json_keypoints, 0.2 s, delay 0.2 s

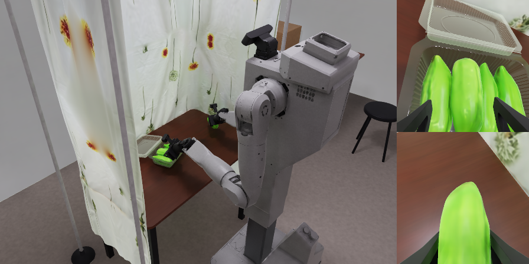R 609 -279 68, 68 -30 -67, -41 -91 -1, 46. L 570 164 97, 82 3 -58, 26 -91 32, 64. Base. Head 0 60. Camera -634 1220 1317, 56 -61 -56, -74 -67 0
{"right": {"points": [528.0, -243.4, 148.7, 622.8, -248.8, 68.2, 595.9, -308.8, 67.5]}, "left": {"points": [471.9, 160.4, 166.2, 580.5, 125.4, 110.1, 559.0, 201.8, 83.4]}, "base": [0.0, 0.0, 0.000], "head": [0.000, 1.055]}

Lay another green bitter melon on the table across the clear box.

{"right": {"points": [527.0, -243.5, 135.3, 617.3, -255.6, 53.4, 596.9, -301.2, 52.9]}, "left": {"points": [476.0, 131.6, 175.8, 581.3, 114.7, 109.4, 558.8, 184.3, 97.4]}, "base": [0.0, 0.0, -0.001]}
